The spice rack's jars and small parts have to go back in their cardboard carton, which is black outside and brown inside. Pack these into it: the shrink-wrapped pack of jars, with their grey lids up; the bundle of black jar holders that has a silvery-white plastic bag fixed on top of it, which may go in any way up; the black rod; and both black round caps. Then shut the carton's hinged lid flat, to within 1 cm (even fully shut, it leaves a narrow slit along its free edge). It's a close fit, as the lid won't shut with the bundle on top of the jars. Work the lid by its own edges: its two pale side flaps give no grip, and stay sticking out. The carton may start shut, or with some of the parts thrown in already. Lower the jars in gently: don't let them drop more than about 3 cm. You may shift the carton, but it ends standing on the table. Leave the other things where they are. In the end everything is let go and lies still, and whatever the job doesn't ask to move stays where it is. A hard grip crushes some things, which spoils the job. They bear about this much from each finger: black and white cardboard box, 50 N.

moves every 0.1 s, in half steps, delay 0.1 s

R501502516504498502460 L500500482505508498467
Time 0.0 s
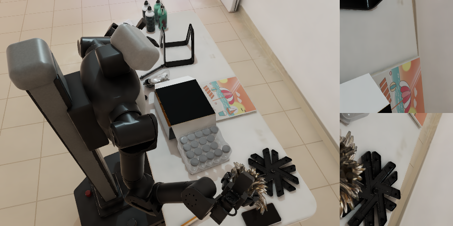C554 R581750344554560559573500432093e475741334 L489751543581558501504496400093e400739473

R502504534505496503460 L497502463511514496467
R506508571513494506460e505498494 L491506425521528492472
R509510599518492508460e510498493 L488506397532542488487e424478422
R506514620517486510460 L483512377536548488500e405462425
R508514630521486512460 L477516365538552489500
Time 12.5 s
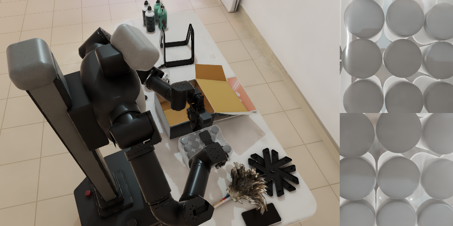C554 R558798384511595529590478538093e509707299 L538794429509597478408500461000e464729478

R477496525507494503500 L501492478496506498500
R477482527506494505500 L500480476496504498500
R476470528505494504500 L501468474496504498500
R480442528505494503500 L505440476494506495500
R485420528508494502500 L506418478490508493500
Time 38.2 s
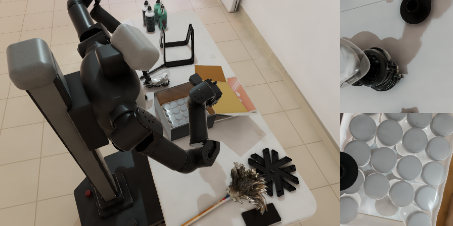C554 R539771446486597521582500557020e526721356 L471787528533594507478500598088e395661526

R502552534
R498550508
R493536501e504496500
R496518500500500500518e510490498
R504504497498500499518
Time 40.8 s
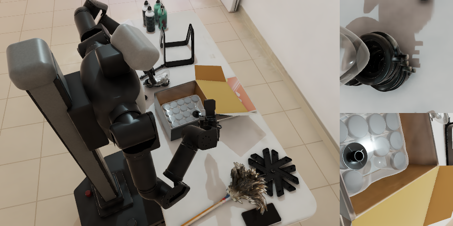C554 R546767436502562579600499498000e488738330 L479800532534594506482500598074e400677528

R507514448533540515500 L501500498500500500460
R504504469524526509500 L500500496500500500460
R501510474515516509500e462490482 L500500496500500500460
R501504487507508503500e491490476 L500500496500500500460
R500506491
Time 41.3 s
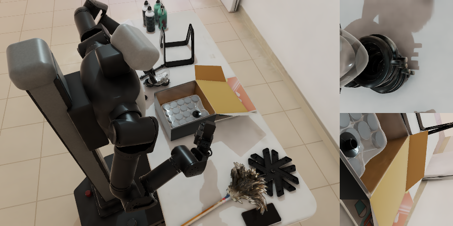C554 R548768428519542589596512473000e462739329 L479800532534594507482500598056e400677528

hold
R497498501
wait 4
L504484497
L505468494
L519430487500496500490
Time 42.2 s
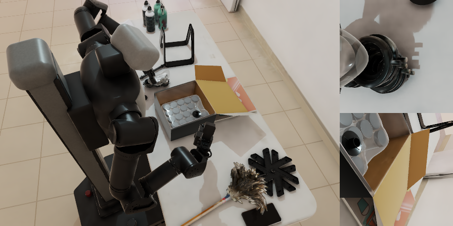C554 R548769427520542589595512473000e462738327 L479799531533594506482500598056e399675528

L531400481501494498490
L547380471502494496490
L547376465503494499490
L563382450503494499490
L575392440502492496490
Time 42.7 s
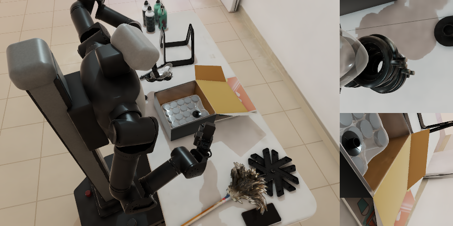C554 R548769427520542589595512473000e462738327 L485775522530595508475500597056e399669528

L589428418500492496490
L594460407500492496490
L597484393497494496490
L596490399497494496490e603636478
L581496412496494498490e591612470
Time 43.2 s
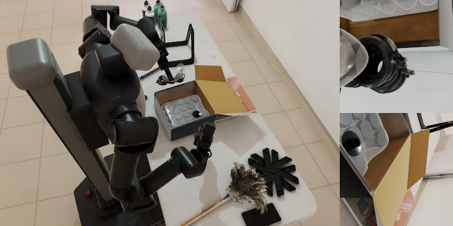C554 R548769427520542589595512473000e462738327 L505762502529595512466498594056e413688528

L567496428496494498490
L546496453
L530496468
L517498488
L510498498
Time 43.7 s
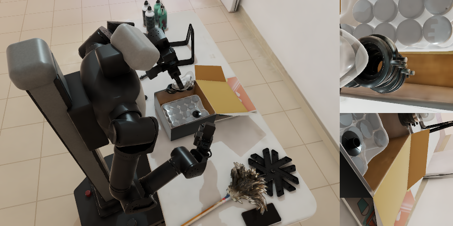C554 R548769427520542589595512473000e462738327 L516762488529595511464500593055e428705523

L506496505
L505496504
L505496504
L504498502
hold
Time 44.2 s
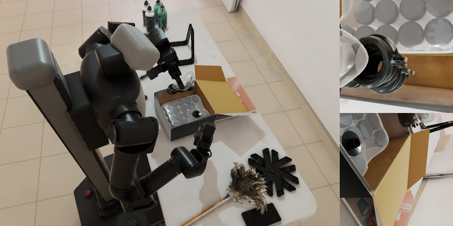C554 R548769427520542589595512473000e462738327 L517762488529595511463500593055e429705522

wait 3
L500516504500498500490
L499534506
L493554506
L490564507498498504490
L489560506
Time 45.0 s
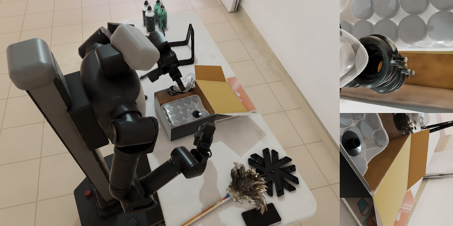C554 R548769427520542589595512473000e462738327 L518770490530595513462500592055e428707522

L489554504
L491548500499502502490
L493546497
L494538495499504502490
L494534495
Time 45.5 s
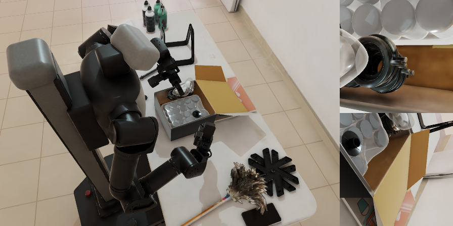C554 R548769427520542589595512473000e462738327 L517780491530595512462500593055e426709520

L494520495499502502514
L494510493499500502510
L494506493499500502508
L494506495
L494506495
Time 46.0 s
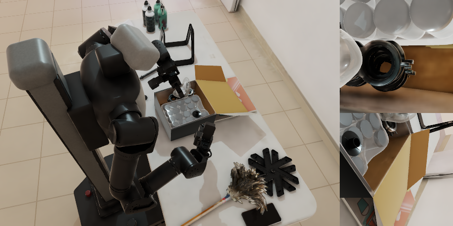C554 R548769427520542589595512473000e462738327 L517783491530595512463500593064e426710519

L495506497
L495506497
L495504497
L495504497
L496502498
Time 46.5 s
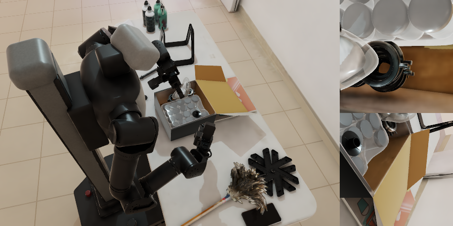C554 R548769427520542589595512473000e462738327 L517783490529595512463500593064e427710519

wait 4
L500484500
L499466502
L518444513496504509460
L535430525492506518460
L556438542489504528460
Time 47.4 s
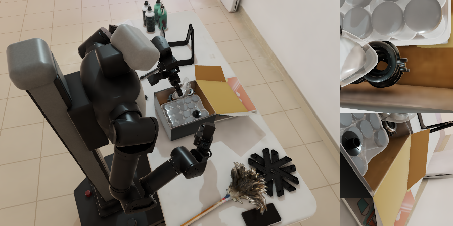C554 R548769427520542589595512473000e462738327 L516778490521597508465500594047e431708520

L558456545487504536462
L550490535491502524475
L536516521496500509488
L516532508e529486496
L514530504e516488499
